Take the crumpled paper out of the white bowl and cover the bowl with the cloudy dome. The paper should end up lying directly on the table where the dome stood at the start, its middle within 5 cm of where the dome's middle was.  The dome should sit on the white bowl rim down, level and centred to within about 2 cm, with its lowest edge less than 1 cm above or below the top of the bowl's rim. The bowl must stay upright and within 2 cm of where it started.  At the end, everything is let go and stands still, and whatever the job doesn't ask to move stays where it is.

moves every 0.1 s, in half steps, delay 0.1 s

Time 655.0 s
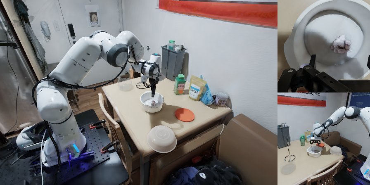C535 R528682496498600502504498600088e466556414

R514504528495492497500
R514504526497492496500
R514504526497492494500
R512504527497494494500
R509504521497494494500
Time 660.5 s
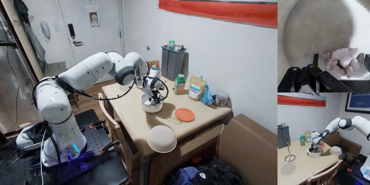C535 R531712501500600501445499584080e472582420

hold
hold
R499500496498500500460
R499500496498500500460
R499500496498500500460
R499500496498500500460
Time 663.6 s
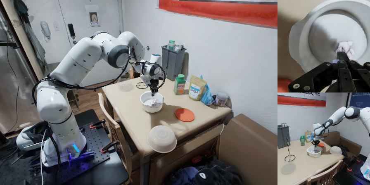C535 R529683493498600498468501595001e467557413

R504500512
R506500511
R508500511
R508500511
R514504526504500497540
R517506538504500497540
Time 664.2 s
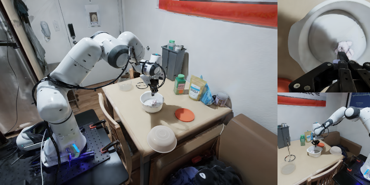C535 R529683493498600498468501595002e467557413

R518510542504500497540
R515512534502500498540
R516512530502500498540
R516510526502502498540
R517508524502502498540
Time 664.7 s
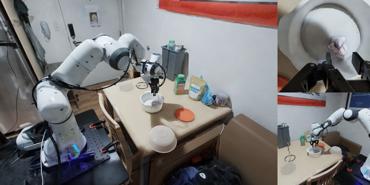C535 R531684499499600499467500594047e467561416

R517506522502502498536
R515506522502502498527
R515506524502502498517
R513506520502502498507
R510506515
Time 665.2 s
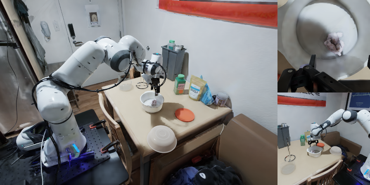C535 R532684502499600500467499594089e467564417

R509504509
R507504507
R507502505
R507502505
R505502503
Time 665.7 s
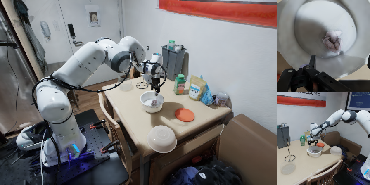C535 R533685503500600501467499595089e468565418

hold
hold
hold
hold
hold
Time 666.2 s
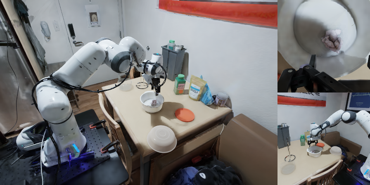C535 R534685504500600501468499595089e468566418

R497522494503488495492
R495546491505476493492
R492572487511462488494
R491590481512454486500
R492592483511462488500
R494582485509472491500
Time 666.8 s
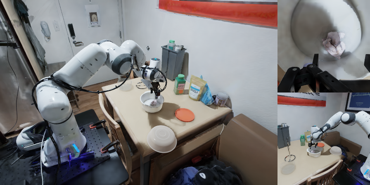C535 R533695503504600504455498589080e469569418

R497556492507482493500
R500542498505486495500
R502530502505488495500
R505526505503490495500
R507524507503492495500
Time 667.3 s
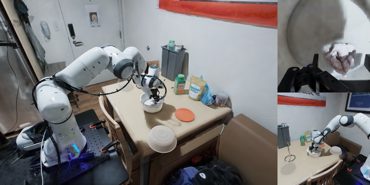C535 R532706501504600506449497586080e471574419

R509518509503492495500
R509518509503492495500
R509518509503492494500
R509520509503492494500
R509520509505492493500
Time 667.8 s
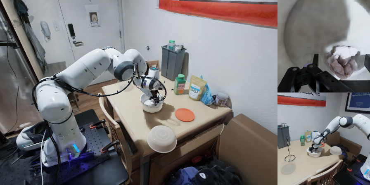C535 R532710501504600506449497586080e471577419

R507518509505492495500
R507512509503492495500
R509506507503492495500
R509500507503492495500
R507498507503492495500
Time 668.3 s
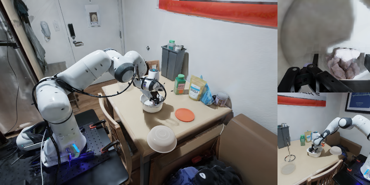C535 R532713501504600507449497586080e471580420

R507498505503492495500
R505500505503492495500
R503500506503494495500
hold
hold
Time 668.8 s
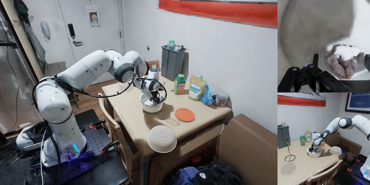C535 R533712502506600508446497584081e471580420

hold
R497500496
R497498496
R497498496
R497498496
R497498496
R497498496
R498496498
R498496498
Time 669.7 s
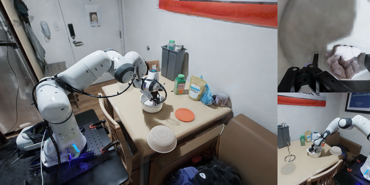C535 R533713502507599508446497584081e472580420

R498496500
R498496500
R498496500500500500460
R498496500500500500460
R498496500500500500460
R498496498500500500460
R498496498500500500460
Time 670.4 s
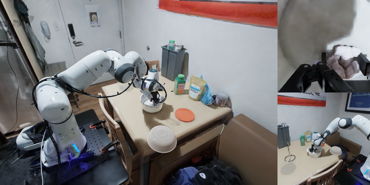C535 R533713502507599509446496584053e472580420

R498500498498500502460
R500500498500500502460
R500500500500500500460
hold
hold
